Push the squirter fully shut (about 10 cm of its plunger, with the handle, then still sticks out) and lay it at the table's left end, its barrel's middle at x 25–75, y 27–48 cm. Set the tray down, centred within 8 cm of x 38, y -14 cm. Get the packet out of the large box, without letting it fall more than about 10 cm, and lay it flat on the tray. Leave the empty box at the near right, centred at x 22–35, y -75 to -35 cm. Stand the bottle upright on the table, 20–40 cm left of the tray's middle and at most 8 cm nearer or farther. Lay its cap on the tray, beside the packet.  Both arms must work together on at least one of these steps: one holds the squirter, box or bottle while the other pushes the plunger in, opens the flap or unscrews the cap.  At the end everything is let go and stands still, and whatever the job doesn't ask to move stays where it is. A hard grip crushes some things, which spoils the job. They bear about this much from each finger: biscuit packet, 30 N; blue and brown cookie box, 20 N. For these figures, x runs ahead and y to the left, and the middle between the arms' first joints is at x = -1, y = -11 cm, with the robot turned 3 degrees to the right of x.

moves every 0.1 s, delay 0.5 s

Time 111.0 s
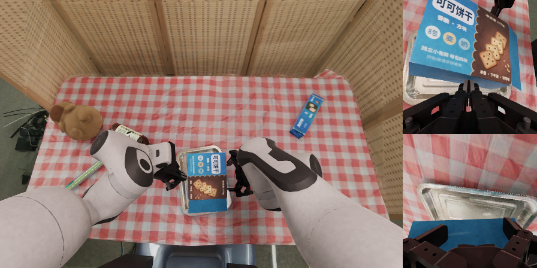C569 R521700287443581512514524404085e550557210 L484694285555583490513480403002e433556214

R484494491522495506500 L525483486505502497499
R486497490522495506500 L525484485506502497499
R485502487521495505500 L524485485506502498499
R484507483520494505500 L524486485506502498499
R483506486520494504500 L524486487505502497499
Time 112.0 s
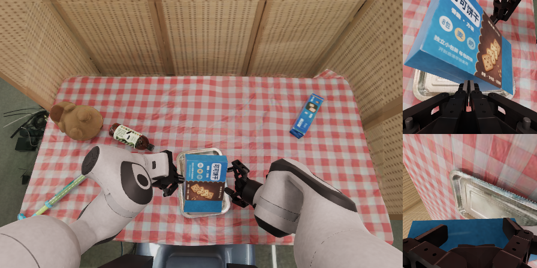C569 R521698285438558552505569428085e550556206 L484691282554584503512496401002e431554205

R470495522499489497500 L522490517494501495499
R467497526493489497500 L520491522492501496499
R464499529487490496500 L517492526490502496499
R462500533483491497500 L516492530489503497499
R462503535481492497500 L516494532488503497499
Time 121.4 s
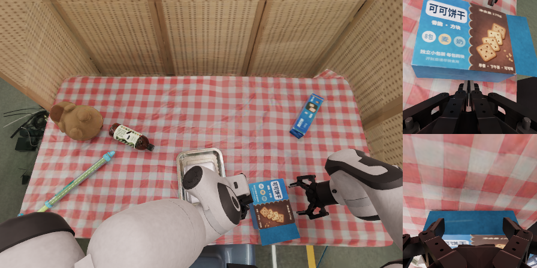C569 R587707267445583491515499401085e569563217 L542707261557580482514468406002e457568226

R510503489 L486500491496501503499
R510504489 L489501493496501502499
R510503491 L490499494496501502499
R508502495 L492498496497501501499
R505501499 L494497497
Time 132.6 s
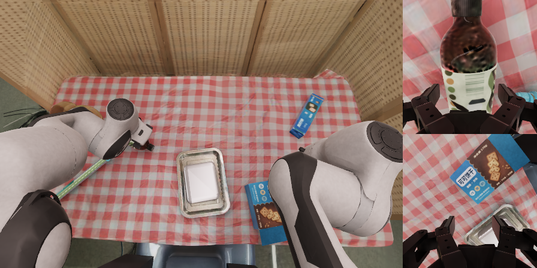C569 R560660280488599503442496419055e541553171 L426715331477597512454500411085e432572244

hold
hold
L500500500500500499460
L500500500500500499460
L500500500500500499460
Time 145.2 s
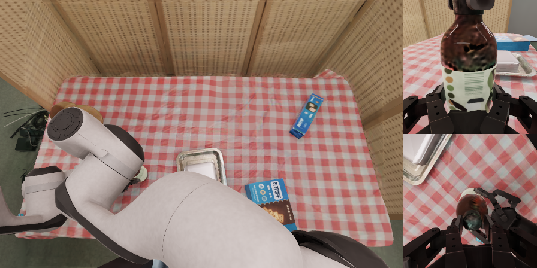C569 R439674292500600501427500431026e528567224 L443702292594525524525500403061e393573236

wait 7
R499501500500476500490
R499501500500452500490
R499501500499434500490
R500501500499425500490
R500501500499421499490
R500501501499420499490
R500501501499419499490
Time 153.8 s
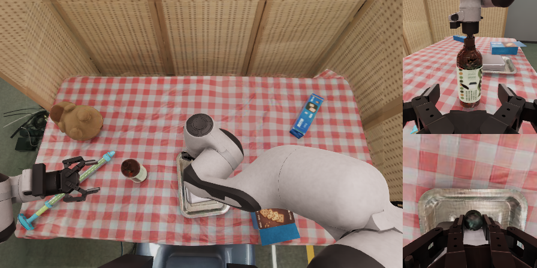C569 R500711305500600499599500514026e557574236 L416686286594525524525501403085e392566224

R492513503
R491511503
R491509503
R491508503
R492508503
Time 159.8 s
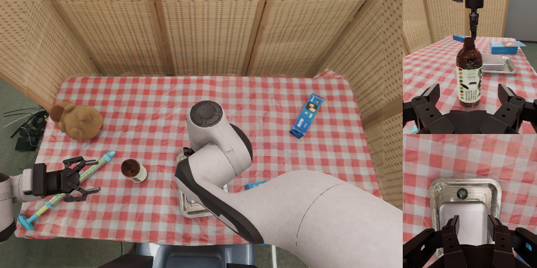C569 R504687302500600499599500514043e554560217 L416687286594525524524500403085e392566224

hold
hold
hold
hold
hold
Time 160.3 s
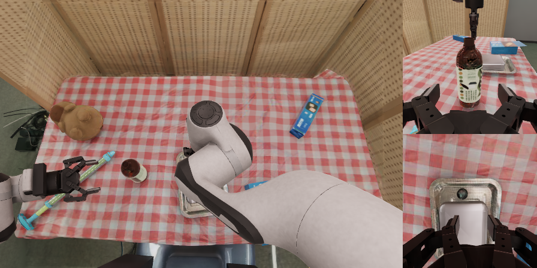C569 R504687302500600499599500514043e554560217 L416687286594525524524501403085e392566224

hold
hold
hold
hold
hold
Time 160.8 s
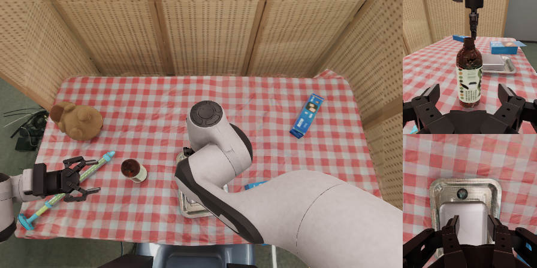C569 R504687302500600499599500514043e554560217 L416687286594525524524501403085e392566224

done
